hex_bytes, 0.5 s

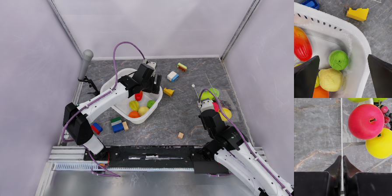R 311 730 281, 14 63 76, 92 -38 15, 2. L 7 661 448, 37 70 61, 91 -16 -38, 79. Camera 853, -3 87 50, 100 3 0

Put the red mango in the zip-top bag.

7FE7FC802800800800FFF6D55A38F8A7B7B56F4107
